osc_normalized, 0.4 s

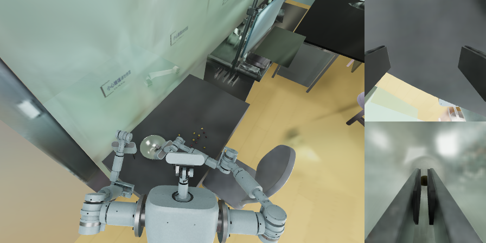R 528 219 50, 30 48 -83, 86 -51 1, 7. L 443 415 110, -4 0 -100, 1 -100 0, 88. Camera -125 16 1444, 56 1 -83, 6 -100 3

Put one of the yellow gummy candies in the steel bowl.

[0.002, 0.003, 0.059, -0.009, -0.004, 0.000, 0.31, 0.000, 0.000, 0.000, 0.000, 0.000, 0.000, -0.97]
